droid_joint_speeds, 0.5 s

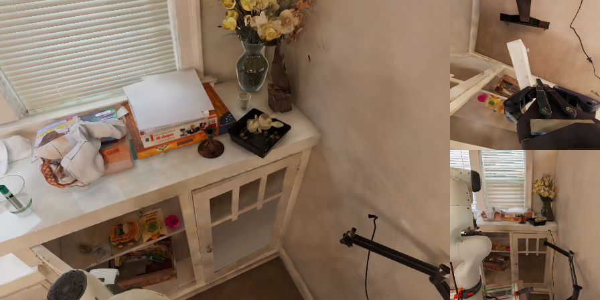R joints 3 9 9 -143 -10 155 12, 467 111 -122, 4 -1 -100, -16 99 -2, 0. Camera 150 3 749, 54 -43 -72, -62 -79 0

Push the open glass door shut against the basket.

[-0.13, 0.00, -0.12, -0.08, -0.01, 0.26, -0.09, 1.00]
